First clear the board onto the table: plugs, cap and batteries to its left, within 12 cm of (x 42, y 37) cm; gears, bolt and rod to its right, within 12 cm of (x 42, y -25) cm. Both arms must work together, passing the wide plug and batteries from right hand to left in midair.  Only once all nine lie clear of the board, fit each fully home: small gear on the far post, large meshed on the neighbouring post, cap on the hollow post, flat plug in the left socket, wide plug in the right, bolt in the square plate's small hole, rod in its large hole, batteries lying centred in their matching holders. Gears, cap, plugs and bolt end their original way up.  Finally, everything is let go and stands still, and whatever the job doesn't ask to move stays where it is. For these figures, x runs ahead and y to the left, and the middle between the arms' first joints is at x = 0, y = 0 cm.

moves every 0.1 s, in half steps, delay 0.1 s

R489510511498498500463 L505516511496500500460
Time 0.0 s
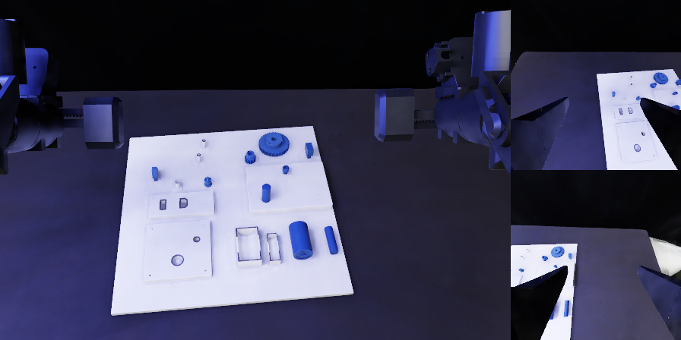C550 R558610371497563577600499505087 L437613369500568573600500500087

R478522522496496500463 L512532521494498499460
R450546546490490499478 L524566542488496499460
R430564564486488497500 L533592561482496498477
R417578577484486497506 L540612572478496500500
R416578581484486497500 L541616574478494500500
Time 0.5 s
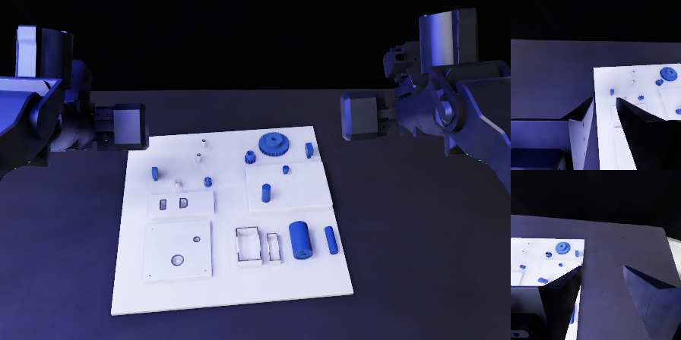C550 R548621381493569572599498512049 L442629378499575566600500502027

R416580581484484497500 L541614574478494500500
R414578581484484497500 L541614574478494498500
R412578580484484497500 L533604561482496498500
R413580578482484496500 L526594549488496499500
R417582579482486496500 L514564527494498499500
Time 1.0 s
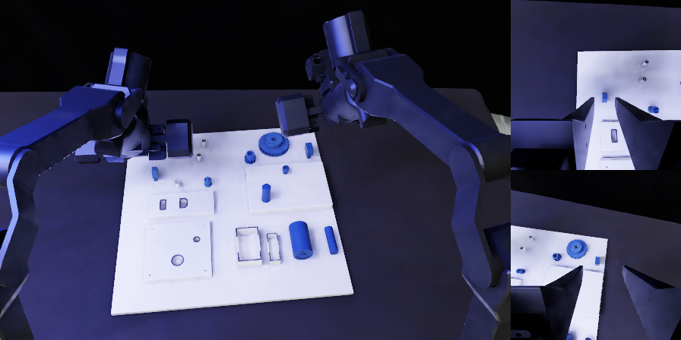C550 R527642401487579559597498524049 L451657394496586551600501506025

R417582579484486499500 L507542513
R430578564488488499500 L502518504
R443574549490488499500 L502506504
R469554529494494499500
R487538513
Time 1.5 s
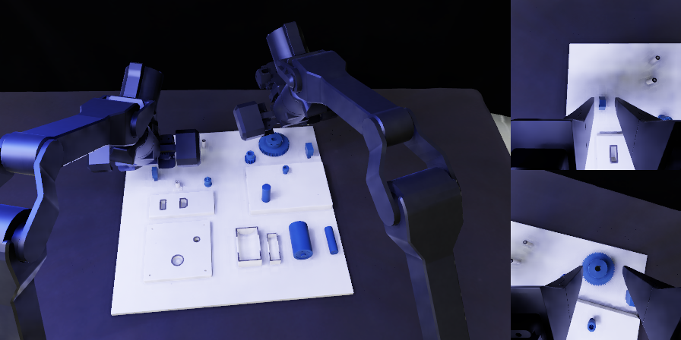C550 R510663416483586547594500535049 L453665397496587549600501507025

R496516504
R498504502
hold
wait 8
R500518498 L500516498
R500536498498500500500 L496534498498502502500
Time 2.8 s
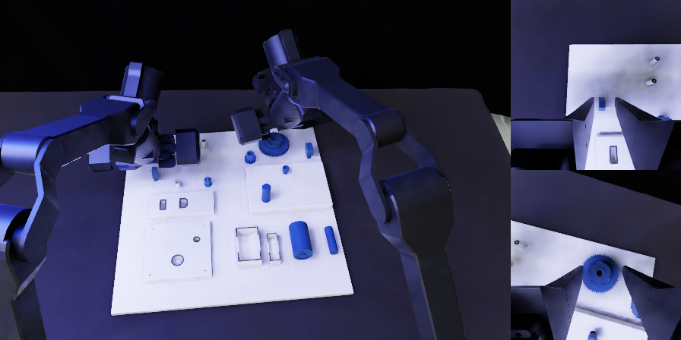C550 R509667418482586547594500535049 L453665397496587550600501507025

R498540498 L498538498
R500532498 L500530500
R500518498 L500516500
R500508500 L500506500
R498502500500500500476 L500500502500500500481
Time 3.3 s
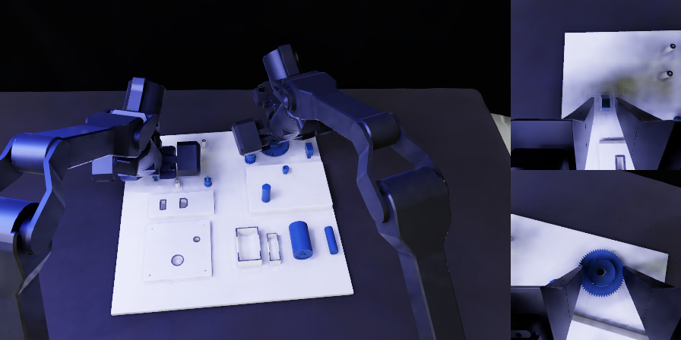C550 R509673417483587546594500535049 L452672396496587549600502506025

R500502500500500500476 L500500500500500500481
R502502500498500500489 L500500500500500500494
hold
hold
hold
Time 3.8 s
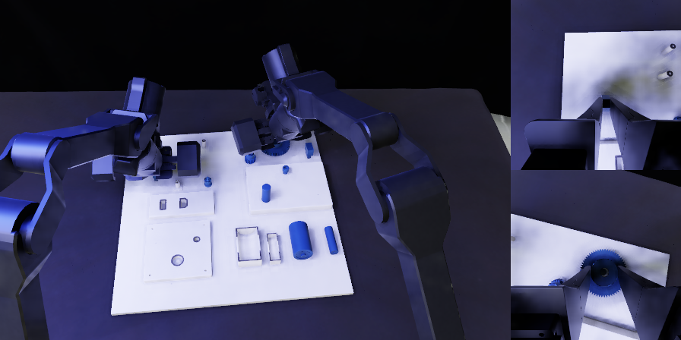C550 R509673417482587546594501535030 L452672396496587549600502506007

R498502500500500498506
hold
R500484500 L500486500
R500470498 L500472500
R521452494500504500500 L482458496500502500500
R541438492502508500500 L465454493500506500500
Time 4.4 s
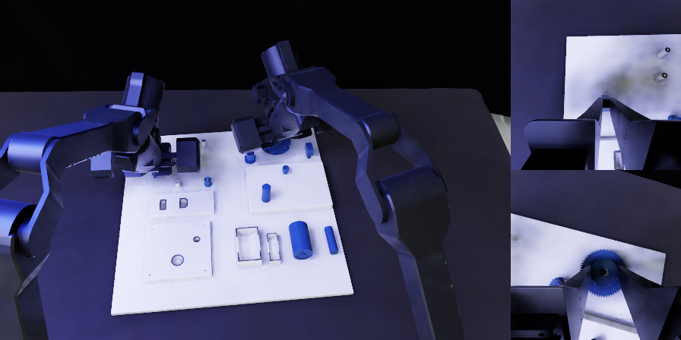C550 R509671417483588545594500534030 L452669396496587548600502506007

R582456481502516500500 L427470485500512500500
R611476476502522500500 L401486481500518502500
R627494473500526500500 L403514481500516502500
R627498471500526500500 L421532485500514502506
R625500471500524500500 L457544492500508500500
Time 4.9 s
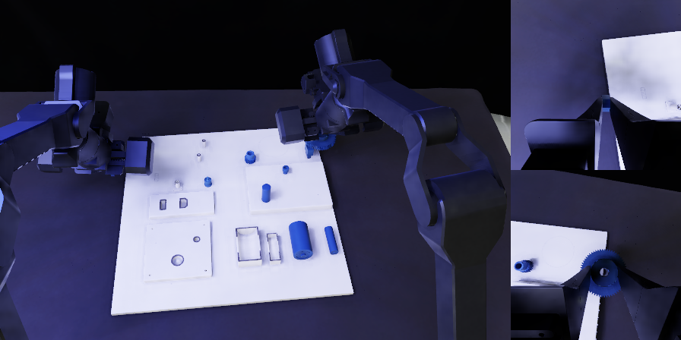C550 R533663411491587548598500519030 L433665393501588548600502495007

R625502473500524500500 L480546498
R604518477502520498500 L498536500
R584534482502516498500 L500524498
R543548492502510500500 L500508500
R516550499
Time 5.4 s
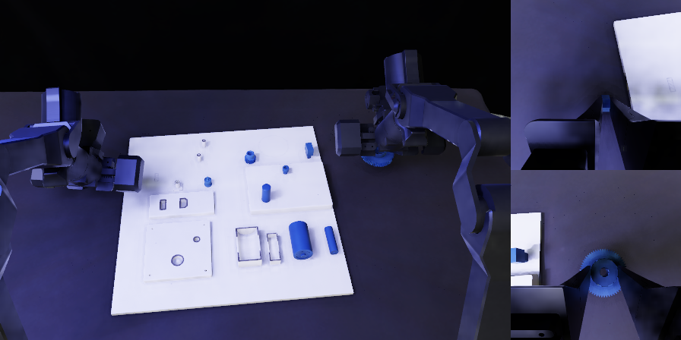C550 R559669405500587549600500501030 L429673392502587548600501493007

R502538502
R498524500
R500506502
hold
hold
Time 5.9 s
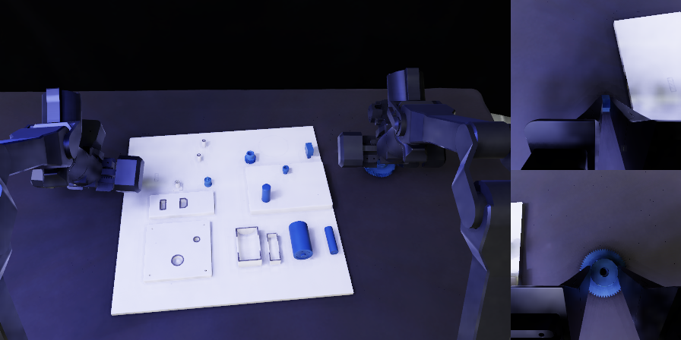C550 R560675405500587550600500500030 L429673392502587548600501493007

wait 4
R500502500498500500516 L500500500500502500516
R498498500500500500516 L500500500500502500516
R498498500500500500509 L498500500500500500509
L502500502
R500482498 L500478500
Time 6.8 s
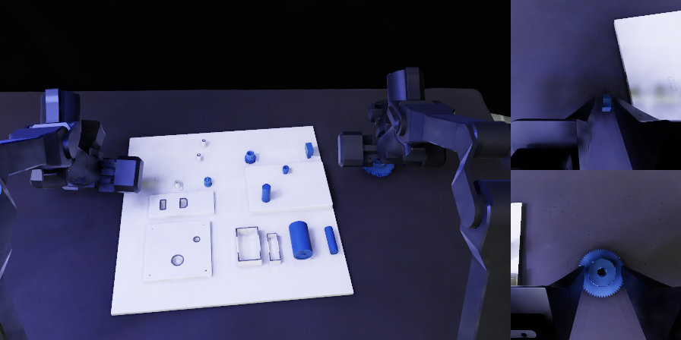C550 R560675405500587550600500500045 L429674392503588548600501492022

R500466500 L500458500
R469454505494496499500 L500452500
R441450511488492499500 L500458500
R398462515480486498484 L500476498
R376478517474484498484 L500490500
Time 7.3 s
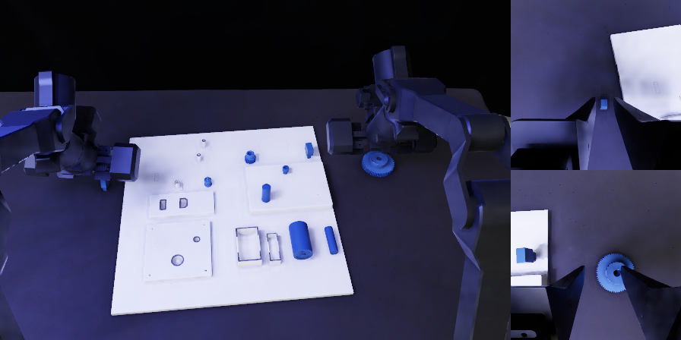C550 R552667406498590543600500504039 L429665392503588548600501492022

R380486517474484498495
R398490515478486498506
R435492510486492499500
R457494506492496499500
R482494504
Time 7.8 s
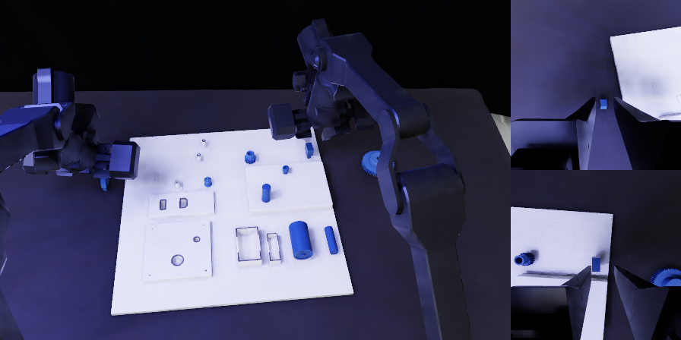C550 R527666409496597525599500516028 L429665392503587548600501492022

R496496504
hold
hold
R500496500
R500496500
R500494502
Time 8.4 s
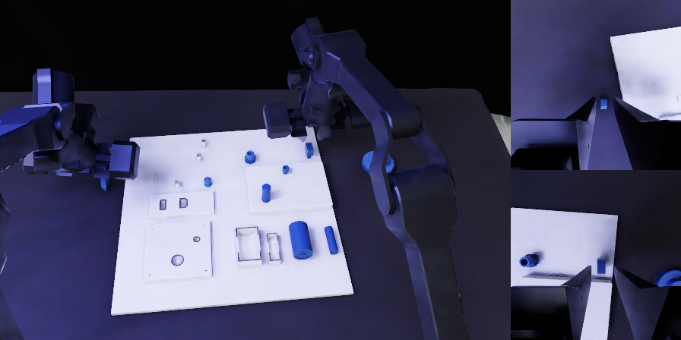C550 R526665410496597524599500516028 L429665392503588548600501492022

hold
hold
hold
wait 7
R499518506
R497536512
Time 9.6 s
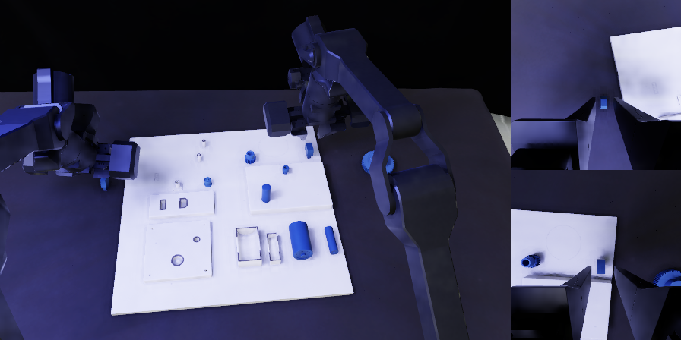C550 R526665410496597525599500516028 L429665392503588548600501492022

R499538510
R499532506
R500516502
R500506500
R500500498500498500479
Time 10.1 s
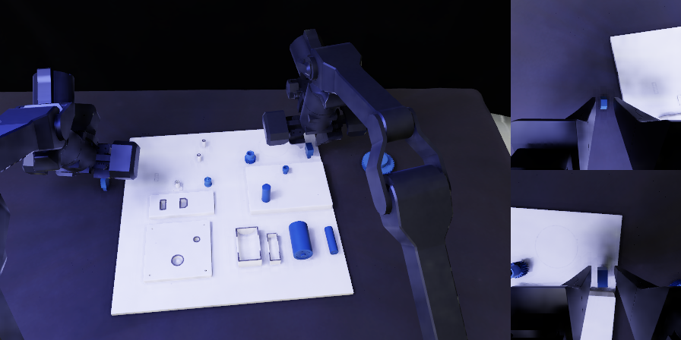C550 R526672412496597525599500516028 L429665392503588548600501492022

R500500500500498500479
R500500500500500500493
hold
hold
hold
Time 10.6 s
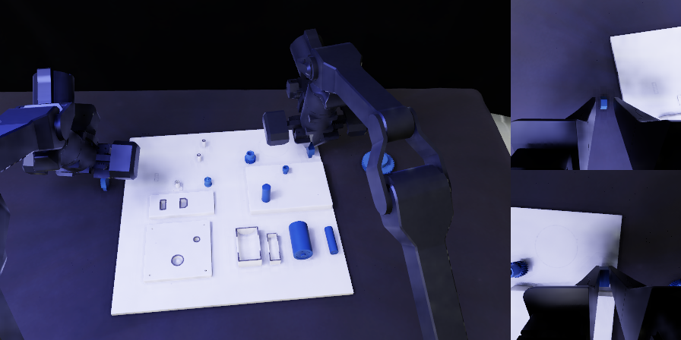C550 R526672412496597525599500516009 L429665392503588548600501492022

L517498489504502498507
L532496481508506497507
R503482492 L570490456519514494500
R503468484 L596484440527518490500
R503436464498504500500 L615482428531520489500
R501414446496508500500 L617480426531522489500
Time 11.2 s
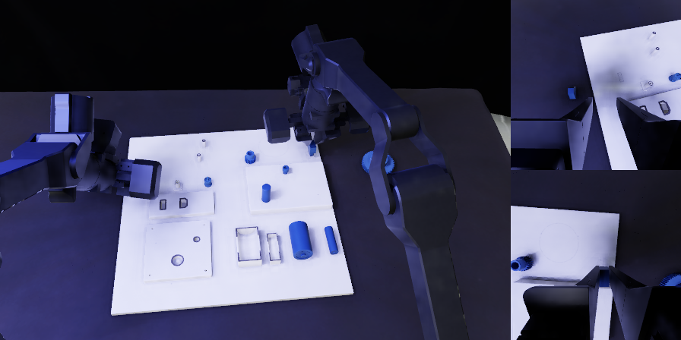C550 R526668410496597524599500516009 L444662382512579560598498482029

R478432416488528503500 L619480424531522489500
R459462396482546504500 L619480424531522489500
R443492380475560506500 L619478424533522489500
R437500378473564506500 L617480424533522489500
R443502394478558504500 L619480432531520491500
